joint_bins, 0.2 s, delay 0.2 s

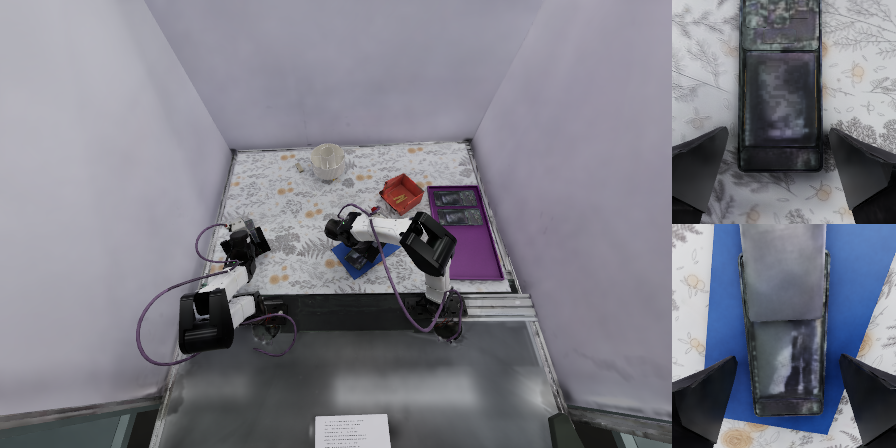R joints 55 107 70 -59 30 100, 225 -81 36, 37 -37 -85, -69 -72 1, 93. L joints 5 62 10 13 -14 -10, 257 364 19, 73 32 -61, 40 -92 -1, 93. Camera -179 -20 952, 49 4 -87, -3 -100 -6

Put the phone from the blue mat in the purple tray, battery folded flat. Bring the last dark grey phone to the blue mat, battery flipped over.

128 129 127 130 128 128 254 128 129 128 129 128 128 255
